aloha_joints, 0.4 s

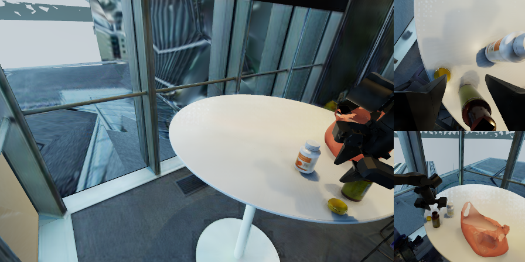R joints 5 107 89 -56 -5 -33, 414 53 88, 28 11 -95, 62 -78 10, 60. Camera 293 563 395, 73 -46 -49, -52 -86 4
[0.096, 1.861, 1.562, -0.973, -0.081, -0.579, 0.69]

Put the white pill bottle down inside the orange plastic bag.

[0.049, 1.775, 1.506, -0.832, -0.086, -0.363, 0.69]
